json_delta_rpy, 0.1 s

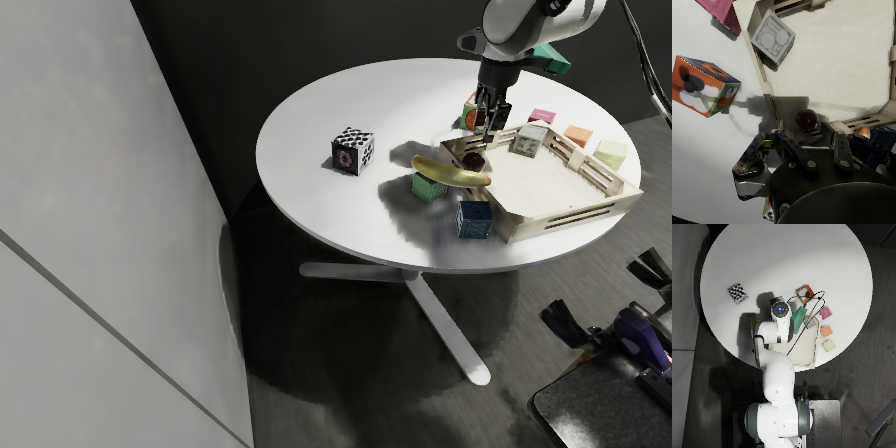R 642 -17 100, 0 0 -100, -90 44 0, 65. Camera 148 540 530, 65 -25 -72, -42 -90 -7

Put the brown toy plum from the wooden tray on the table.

{"arm": {"position": {"x": -1.4, "y": 0.6, "z": -6.4}, "rotation": {"roll": 0.0, "pitch": 0.2, "yaw": 0.0}}}
